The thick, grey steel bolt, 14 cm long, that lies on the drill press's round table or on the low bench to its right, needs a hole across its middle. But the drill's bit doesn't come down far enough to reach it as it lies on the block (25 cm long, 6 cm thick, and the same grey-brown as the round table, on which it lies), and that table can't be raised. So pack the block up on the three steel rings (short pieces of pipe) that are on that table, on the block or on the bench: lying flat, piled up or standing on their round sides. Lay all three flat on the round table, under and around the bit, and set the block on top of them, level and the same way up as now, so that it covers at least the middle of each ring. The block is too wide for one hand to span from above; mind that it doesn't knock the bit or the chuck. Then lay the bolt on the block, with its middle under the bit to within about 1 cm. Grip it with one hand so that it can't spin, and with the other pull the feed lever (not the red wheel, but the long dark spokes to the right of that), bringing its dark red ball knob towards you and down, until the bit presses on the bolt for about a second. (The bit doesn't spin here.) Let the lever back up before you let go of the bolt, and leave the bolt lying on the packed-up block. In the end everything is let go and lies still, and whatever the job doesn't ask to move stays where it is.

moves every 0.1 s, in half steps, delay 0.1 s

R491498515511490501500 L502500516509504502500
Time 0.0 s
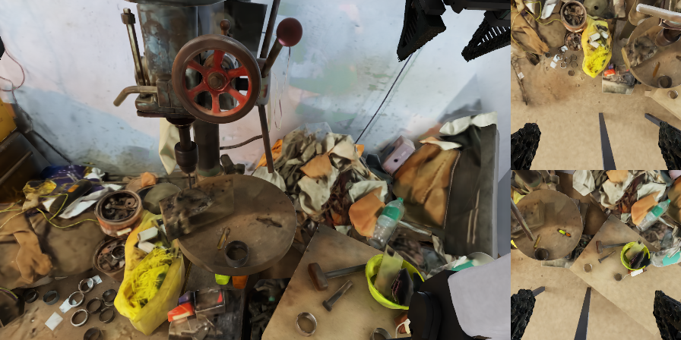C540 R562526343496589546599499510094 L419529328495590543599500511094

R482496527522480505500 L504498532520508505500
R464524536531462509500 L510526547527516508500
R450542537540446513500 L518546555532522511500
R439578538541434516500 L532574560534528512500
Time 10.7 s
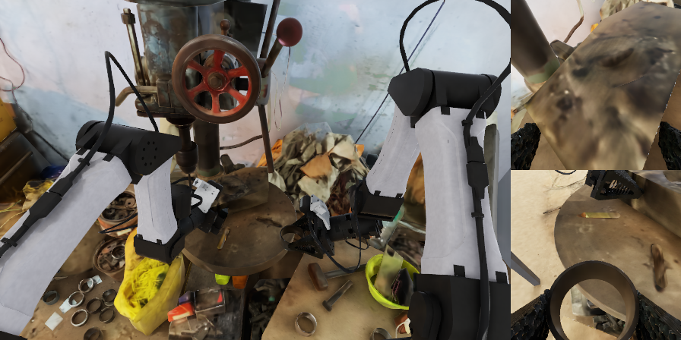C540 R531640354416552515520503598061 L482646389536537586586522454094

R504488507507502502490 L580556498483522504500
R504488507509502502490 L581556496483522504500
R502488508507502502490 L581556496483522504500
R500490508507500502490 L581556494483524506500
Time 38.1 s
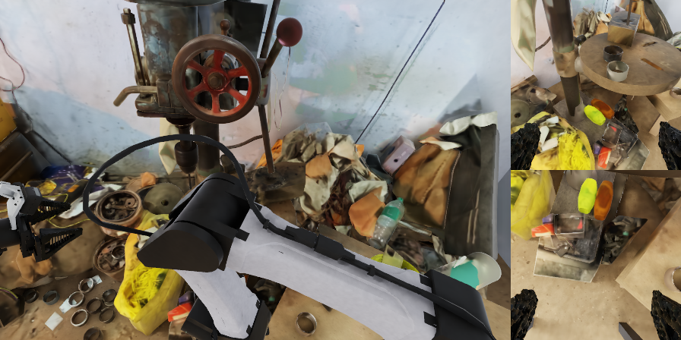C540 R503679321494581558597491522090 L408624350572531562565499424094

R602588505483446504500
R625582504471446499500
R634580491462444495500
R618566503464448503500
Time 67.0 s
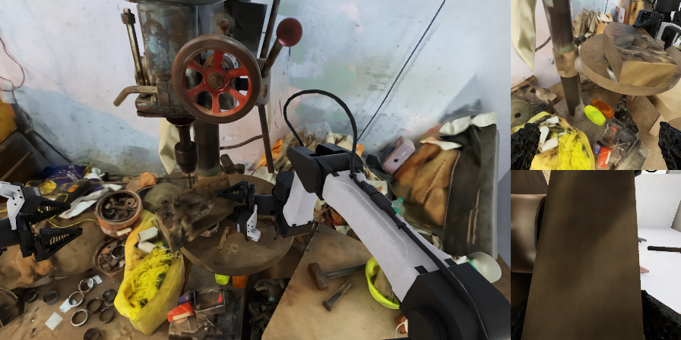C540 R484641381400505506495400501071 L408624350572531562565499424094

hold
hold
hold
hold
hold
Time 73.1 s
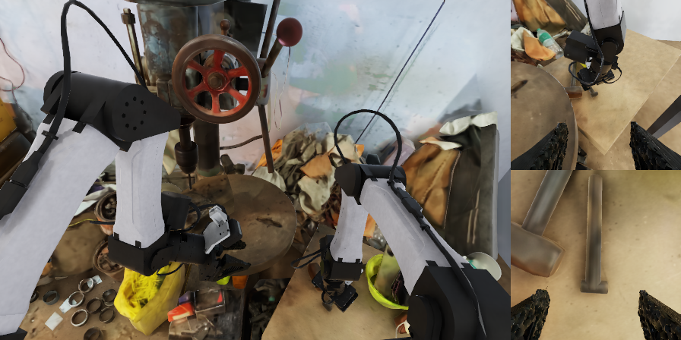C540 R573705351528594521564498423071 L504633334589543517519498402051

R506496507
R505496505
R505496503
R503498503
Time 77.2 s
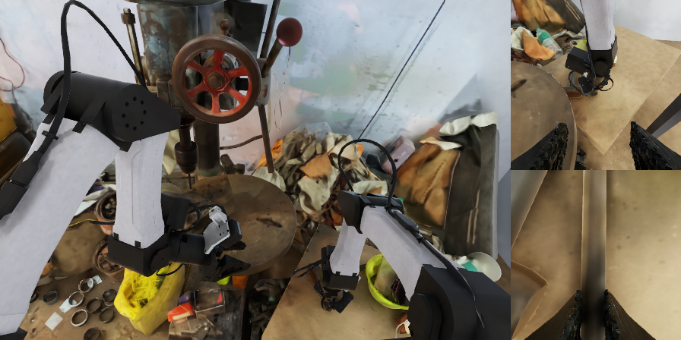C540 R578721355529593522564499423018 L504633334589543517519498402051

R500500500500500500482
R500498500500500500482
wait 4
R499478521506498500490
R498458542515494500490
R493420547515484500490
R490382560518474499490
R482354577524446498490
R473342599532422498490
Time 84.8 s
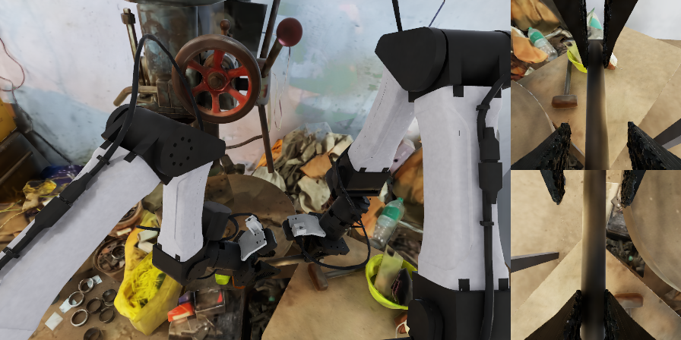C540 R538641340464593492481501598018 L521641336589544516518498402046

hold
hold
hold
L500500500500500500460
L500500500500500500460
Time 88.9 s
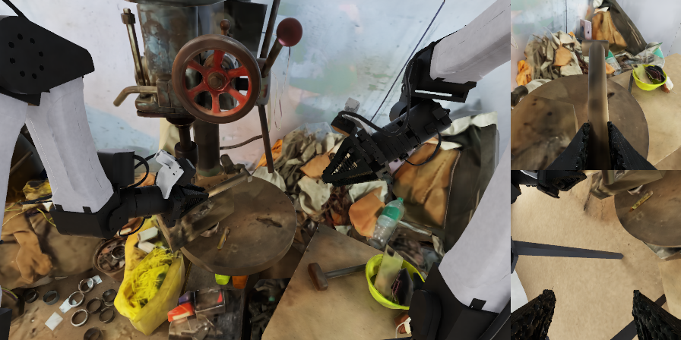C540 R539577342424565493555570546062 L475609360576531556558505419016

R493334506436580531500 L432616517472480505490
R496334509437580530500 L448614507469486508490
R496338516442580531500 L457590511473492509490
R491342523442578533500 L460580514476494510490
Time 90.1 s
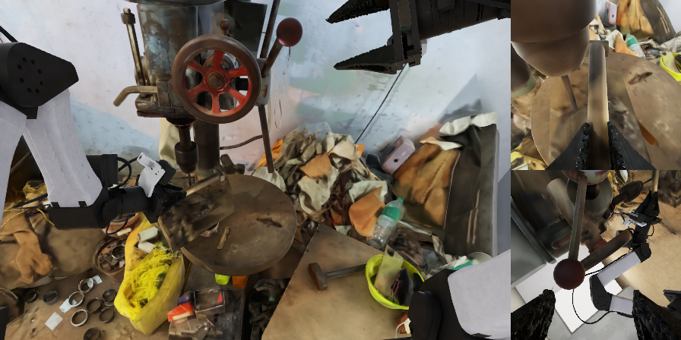C540 R526522347417543536513577437062 L465621369571538560563503423016

R492472510492514508500 L488550484482494502490
R503484514499510502500 L488550484482494501490
R505486513506508499500 L488546484484494502490
R505486513509506496500 L489532490488494501490
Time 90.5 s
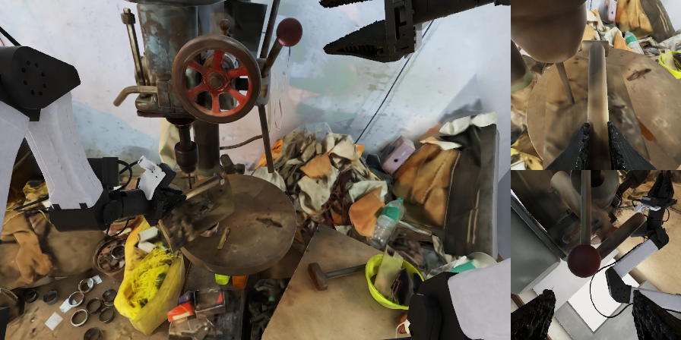C540 R524520347417542536506572430062 L464625367570541558564499423016

R505486513511506495500 L491514496494496501490
R505486513513504495500 L496502501
R505486511512504497500
R503488505510502498500
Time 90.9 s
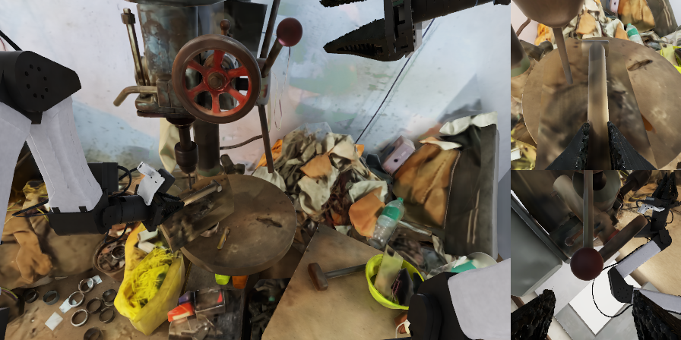C540 R525520348418542538506573432062 L463627367569544558566498425016

R502490501508502498500
R502492500
R502496500
hold
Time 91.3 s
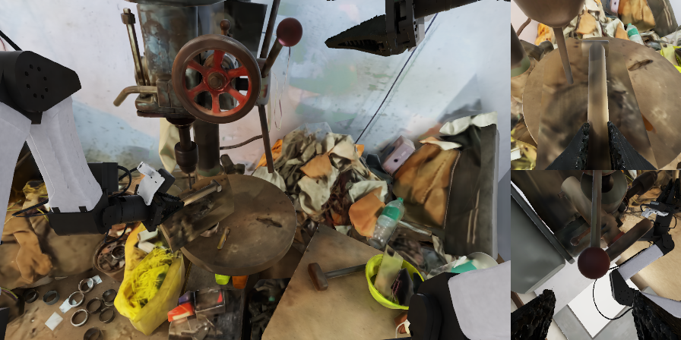C540 R525518349419542540506575434062 L463627367569544558566498425016

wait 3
R489506513499494504500 L500502500500502500490
R477510524500488510500 L500506500500504498490
R454518532501478514500 L498514500498504499490
R435526535501468520500 L497524495494504500490
R423536532497462521500 L492526494491506498490
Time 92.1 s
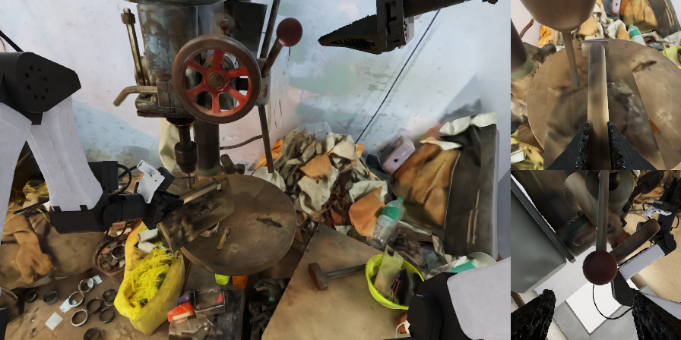C540 R521520352415539536508577437062 L462628369568543559566499425016

R422538528495462522500 L489522497491506498490
R442530515494470516500 L483516506495504497490
R461522500493480512500 L482512509498502499490
R480512493492488508500 L490512502498502500490
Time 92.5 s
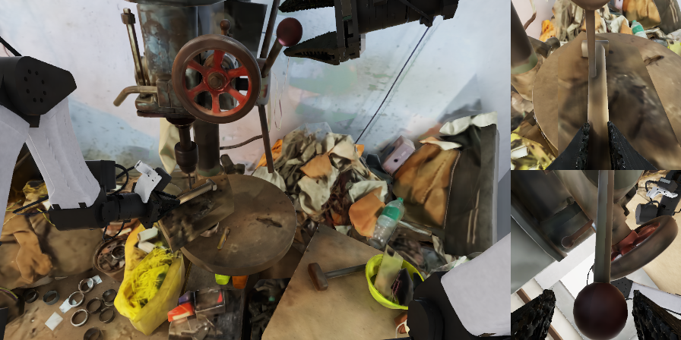C540 R511525356409534523513576437062 L458630372567544560567499426016

R488510493493492506500 L501514496
R490512494491492506500 L508516490496504499490
R490512494491492506500 L508516490495504497490
R490512494491492506500 L507512488495504497490
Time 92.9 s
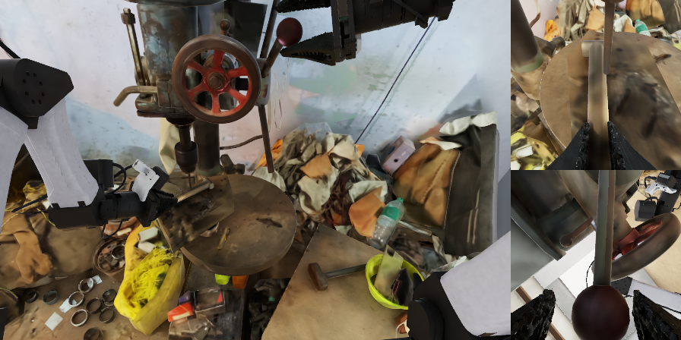C540 R511524356409534522513577437062 L457631372567545560567500426016

R490512494491492506500 L508508490
R493512496493494504500 L508508490
R495510497495496503500 L508508490
R499506496 L508508490
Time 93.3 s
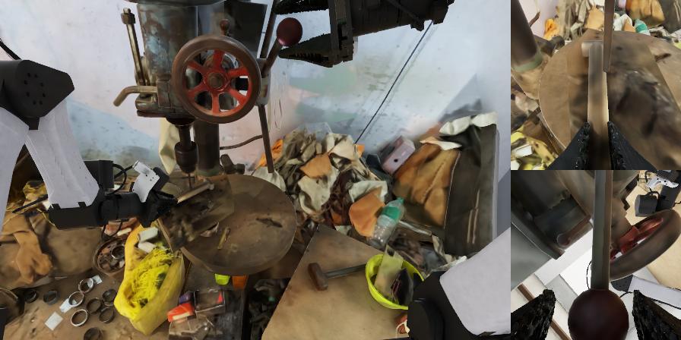C540 R510525356407532519513576436062 L457631372567545560567500426016

R499506496 L508506490
R500504498 L506506490
R500504500 L504506491
L504506493
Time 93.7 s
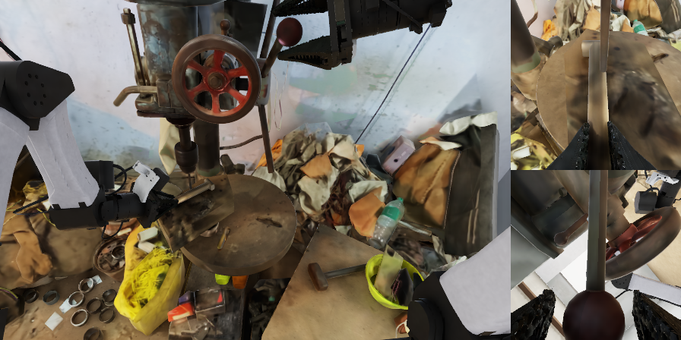C540 R510525355407532518513575435062 L458631372568544559566499425016

L502506493
L502506493
L503506495
L501506496
L499506496
L499506496
L501506496
L501506496
L499504496
L499504496
L499504496
L501504496
L499504496
L499504496
L499504496
L501504496
L499504496
L499504496
R502502500500500500472 L499504496
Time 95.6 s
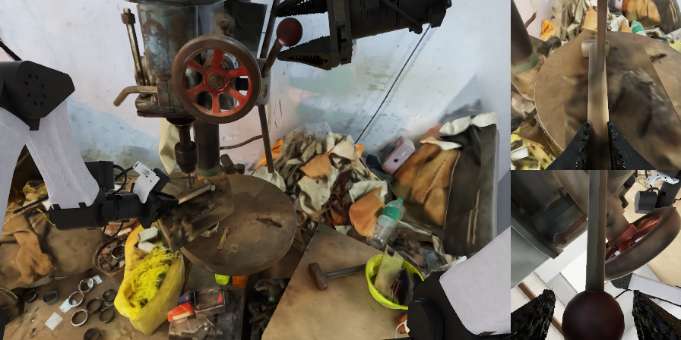C540 R510525355407532518513575435062 L458631372568544558566499424016

R500500500500500500472 L501504496
R500500500500500500485 L501504496
L499504496
L499504496
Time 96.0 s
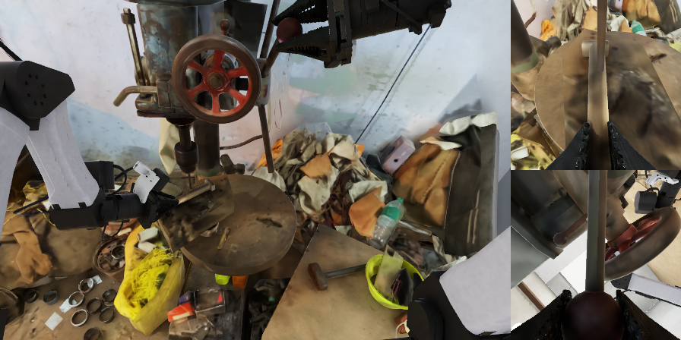C540 R510526355407532518513575435036 L458631371568544558565498424016

L500504498
R500490498508498500500 L501504498
R499480496517498502500
R499490488531494500500
R498500482545492499500
R499518469557488498500
R498528466565486496500
R497540464575484496500
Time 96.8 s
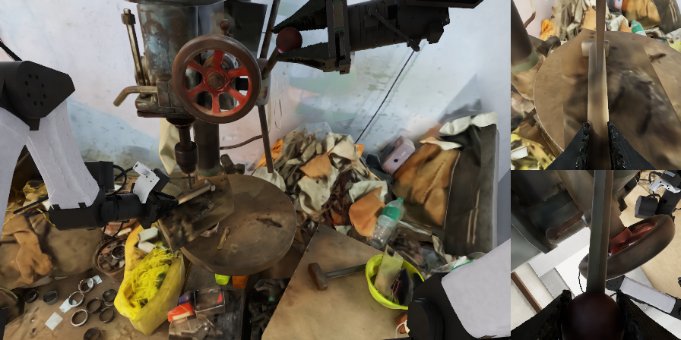C540 R510530352406529520515585450037 L458631371568544558565498424016

R497548464581484494500
R497568470585484493500
R495582481587484493500
R498590490593484491500
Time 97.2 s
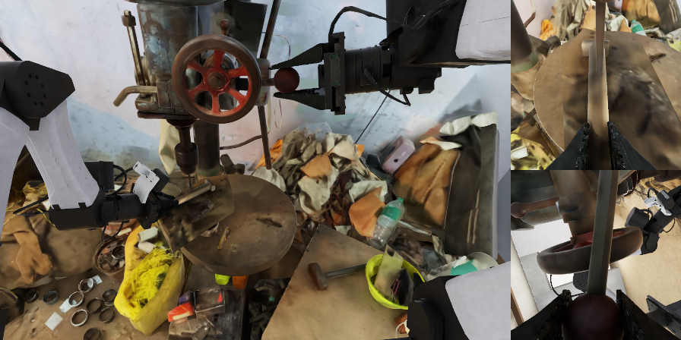C540 R510543345405524521520596481037 L458631371568544558565498424016

R498594500598488490500
R499596513602490487500
R500600523604490486500
R500594541604490486500
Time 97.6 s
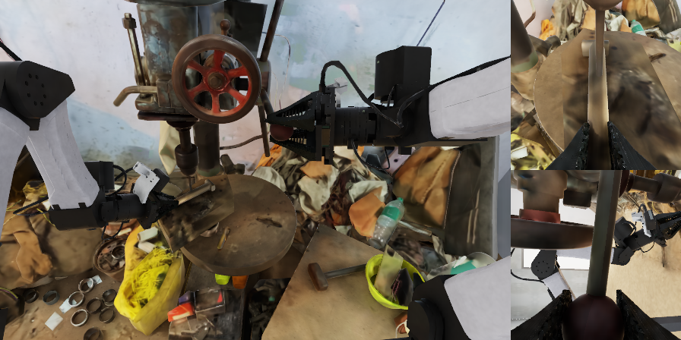C540 R509562343404519521523595520037 L458631371568544558565498424016

R499588554602492487500
R500584564596494486500
R501580570590498488500
R503574576581500488500
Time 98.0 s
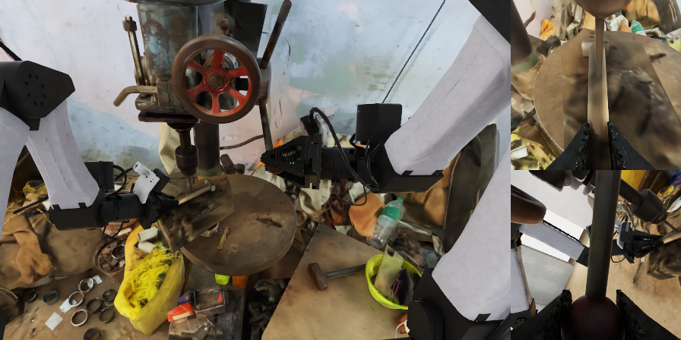C540 R509581348403516519524581554037 L458631371568544558565498424016

R503570578571500488500
R505562577559502487500
R509562576548504486500
R510554572538508486500 L500496502
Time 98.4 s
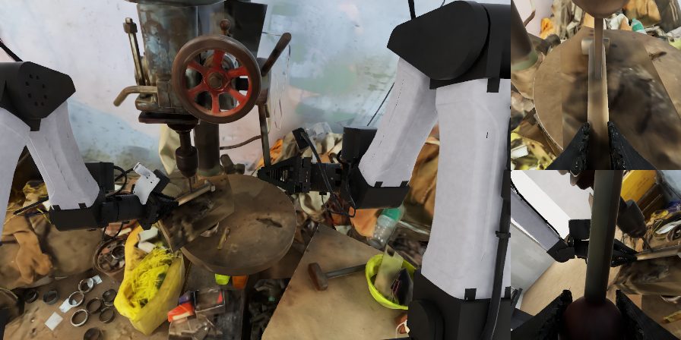C540 R508591355402513516521562575036 L458632371568545558565499424016

R510554572530514486500 L500496502
R512544563517520487500 L500496502
R514538556507524488500 L500496500
R515534552499526488500 L500496502
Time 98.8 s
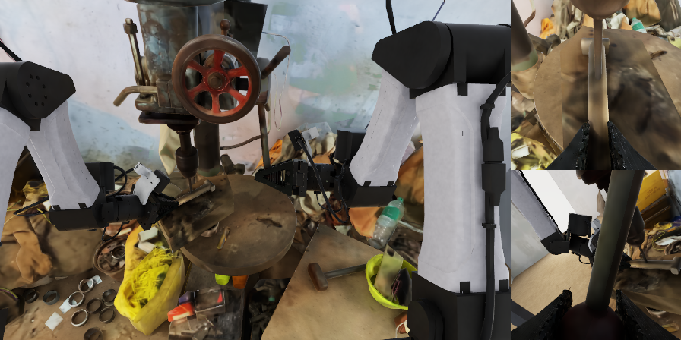C540 R507594358401511512516553583036 L458632371568545558565499424016

R515532552497526488500 L500496502
R515532550497526488500
R515532552497528488500 L500496500
R515532552497528488500 L500496502
R515532552497526488500
R515532552497526488500 L500496502
R515532552497528488500 L500496502
R515532552497528488500
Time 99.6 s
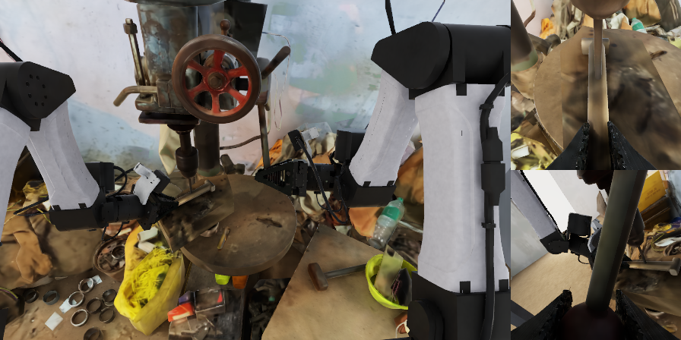C540 R507594358401511512516552584036 L458632371568545558565499424016

R515532552497528488500 L500496502
R515532550495528489500 L500496502
R515532552497528488500
R515532552495528489500
R515532552495528489500
R515532552497528488500
R515532552495528489500 L500496502
R515532552495528489500
R515532552497528488500
R515532552497528488500
R515532552495528489500
R515532552495528489500
R515532552495528489500
R515532552495528489500
R515532552495528489500
R515532552495528489500
R516522537481530490500 L500496500
R514510523465534492500 L500496498
R516498504449536492500 L500496500
R517490487438536493500 L502496500
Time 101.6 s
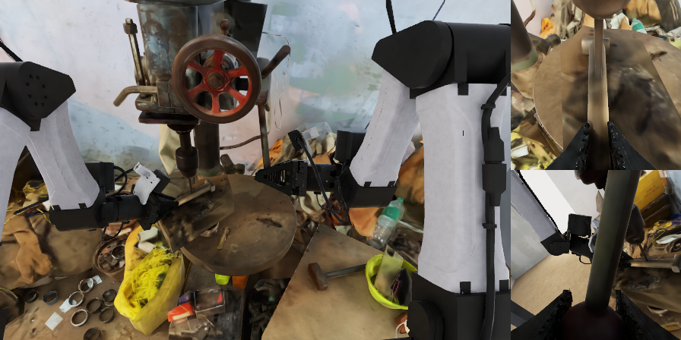C540 R507593356402512515519559579036 L458632371568545558566498425016

R518478473427532496500 L500496500
R515474461419530496500
R514460457409528498500 L498496500506504507490
R514448455405528499500 L498498500508504508490
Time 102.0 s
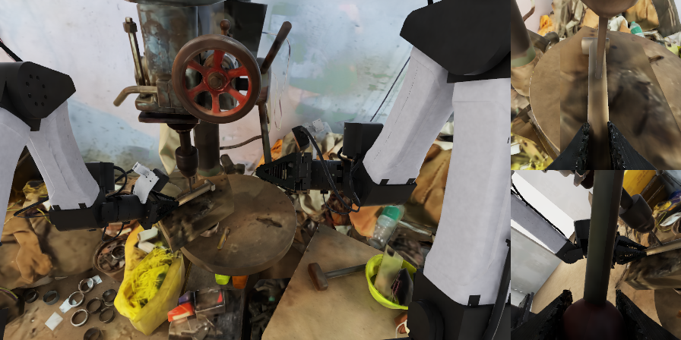C540 R508584349403517518524578557036 L458632371569545558567493426016

R515438455399528501500 L498498500509504510490
R515432455395530500500 L498500500508504508490
R517426463392530498500 L498498500508504508490
R517420469393530500500 L498498500505502505490
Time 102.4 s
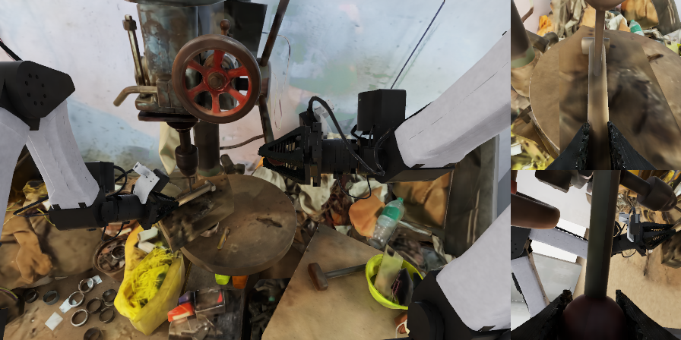C540 R508567342404520519525594525036 L458632371569545557566496425016

R516422483391530501500
R515430494388528499500 L499498502
R516428506393528500500 L499498504
R516424515399528499500 L499498504
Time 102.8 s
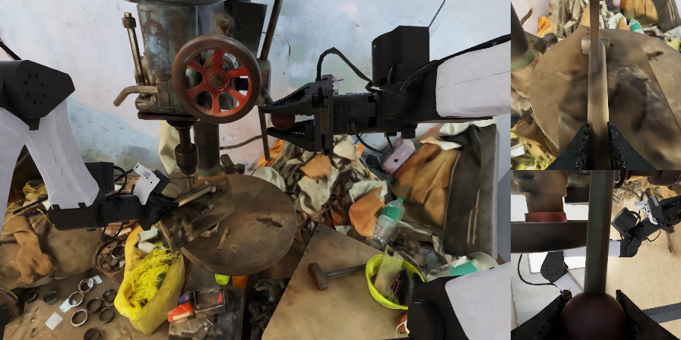C540 R508549342405525517522596484036 L459632370569545557565497424016

R517424525411528498500 L499498504
R516430531417526498500 L497498505
R517444533424524501500 L499498504
R516454531430522499500 L499498504
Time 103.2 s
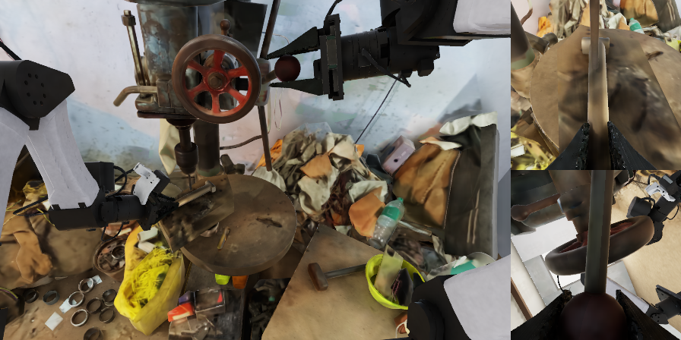C540 R508533349405528516518587455036 L459632370569545557565497424016

R515460533448518499500 L499498504
R513462536463516499500 L497498505
R514480523475514498500 L499498504
R515496509479512497500 L499498504
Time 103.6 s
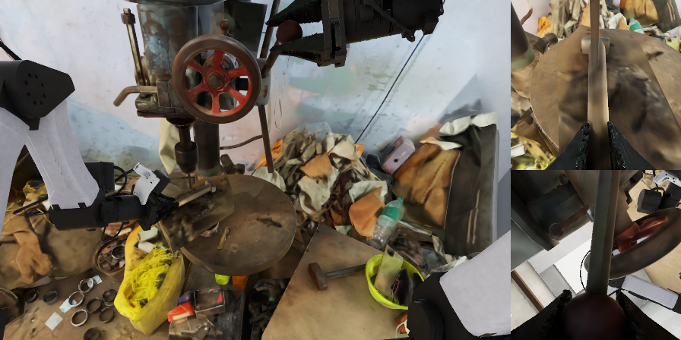C540 R507525354406529516515580441036 L459632370569545557565497424016

R513502503483510496500 L499498504
R514502505487508497500 L497498505
R514502505487508497500 L499498502
R514502505489508497500 L499498502
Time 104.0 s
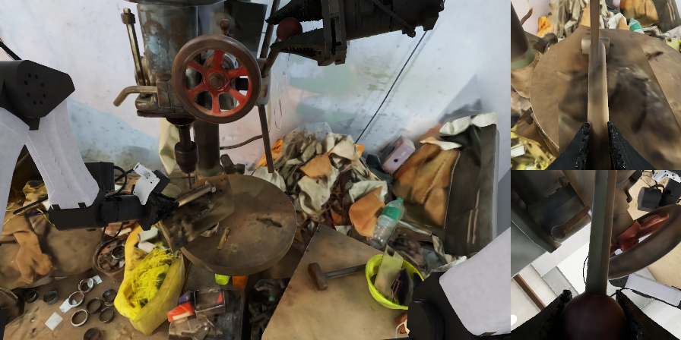C540 R507525354406530516514578439036 L459632370569545557565497424016

R514502505491508496500 L499498502
R511502503493506498500 L499498502
R509502504495506497500 L499498502
R509502504497506497500 L499498502
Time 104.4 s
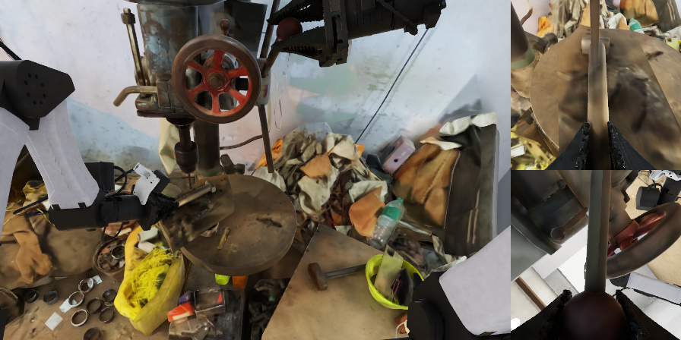C540 R508525354406531516514576437036 L459632370569545557565497424016

R509502504497506497500
R509502504497506497500
R509502504497506497500
R509502504498506499500
R509502504498506499500
R509502504497504497500
R509502504
R509502504
R509502504
